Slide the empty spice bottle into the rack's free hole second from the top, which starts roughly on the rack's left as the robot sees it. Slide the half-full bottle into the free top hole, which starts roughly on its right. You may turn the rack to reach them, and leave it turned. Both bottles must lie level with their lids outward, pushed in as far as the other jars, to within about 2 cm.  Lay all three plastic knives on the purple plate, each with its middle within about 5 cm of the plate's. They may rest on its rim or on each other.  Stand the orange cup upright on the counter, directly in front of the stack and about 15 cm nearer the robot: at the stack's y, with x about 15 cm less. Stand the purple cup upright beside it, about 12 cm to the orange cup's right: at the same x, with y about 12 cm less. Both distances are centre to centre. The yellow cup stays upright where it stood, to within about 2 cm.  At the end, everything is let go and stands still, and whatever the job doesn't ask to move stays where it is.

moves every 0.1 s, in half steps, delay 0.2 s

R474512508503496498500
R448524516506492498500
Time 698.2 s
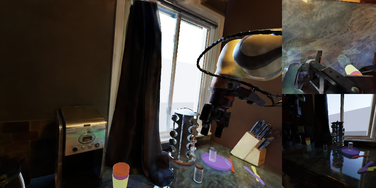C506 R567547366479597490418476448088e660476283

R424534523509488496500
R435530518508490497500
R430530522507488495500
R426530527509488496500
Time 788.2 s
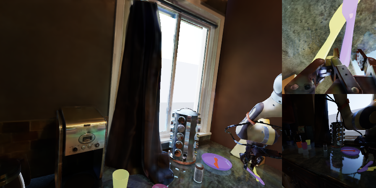C506 R689630462501599511400500509036e656494369

R504512517
R504510512
R500506507
R499502503
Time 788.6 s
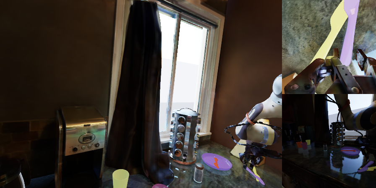C506 R690632464501599511400500509036e656495370

hold
hold
R501496497
R501498497
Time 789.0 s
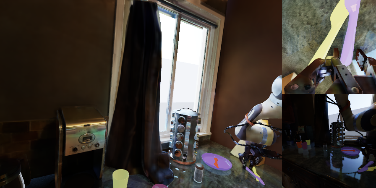C506 R690632465501599511400500509036e656496371

R502498496
R502498496
R502498496
R502498496
R501498497
R501498497
R498498497
R498498497
R498498497
R501498497
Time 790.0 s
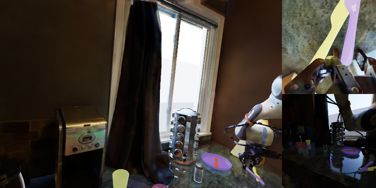C506 R690632465501599511400500509036e656496371

R501498497
R501498497500502500464
R498498497500500500464
R498498497500500500468
R498498497500500500478
R498498497500500500480
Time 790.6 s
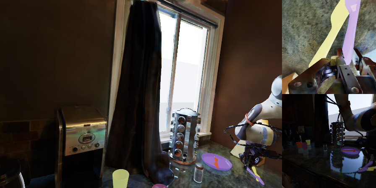C506 R690632465501599511400500510021e656496371

R499500498500500500480
R499500498500500500480
hold
hold
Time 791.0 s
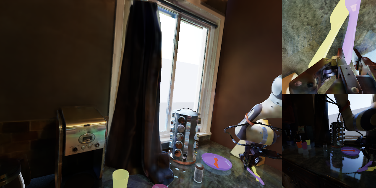C506 R690632464501599511400500510020e656495370

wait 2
R495454503
R492408506
R467400515
R442412521
R425438525
R416470529
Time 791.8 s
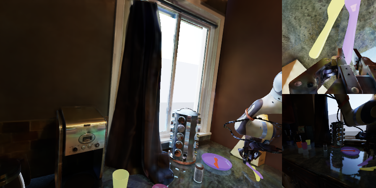C506 R686620468501599513401500510020e653491367

R418490532494500499490
R423500536493500497490
R450502530493500497490
R453504537493498497490
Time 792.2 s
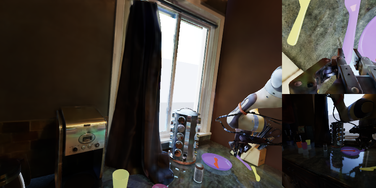C506 R671615472500599513401499510020e648489366

R452506543493498497490
R440508551
R453510545
R448514548
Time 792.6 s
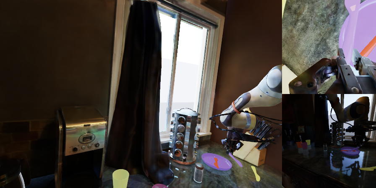C506 R662614476500599512401499510020e644489367

R448514548
R446514549
R454514546
R468528539
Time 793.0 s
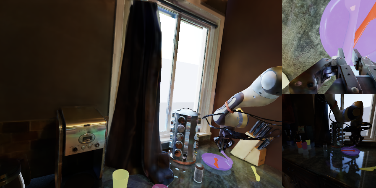C506 R651614481500599512400499510020e641492370

R484538530
R495544525
R500544522
R500538522
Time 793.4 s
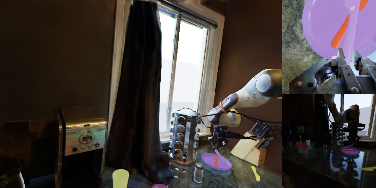C506 R645616484500599512400499510020e639494373

R500534522
R501530523
R501530523
R501530523
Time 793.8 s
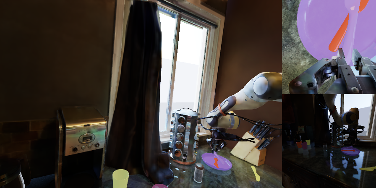C506 R644620485500599510401499510020e638497375

R503526522
R505522521
R506518520
R508516519
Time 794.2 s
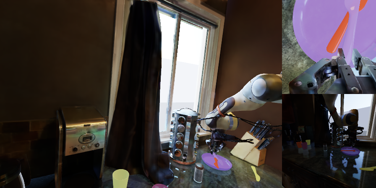C506 R643622485500599510401499510020e638498376

R507514517
R505510511
R502506506
hold
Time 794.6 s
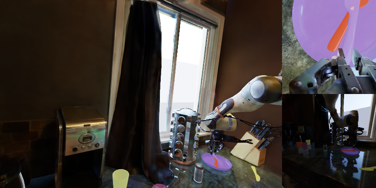C506 R644624488501599510400500510020e638500378

hold
R499496496
R499496496
R501496494
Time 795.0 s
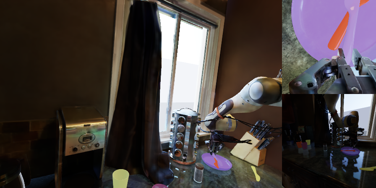C506 R644624488502599511400501510020e638501378

R501496494
R501496494
R501496494
R501496494
R498496494
R498496494
R498496494
R499498496
R499498496
R499500496
R499502496
R499502496
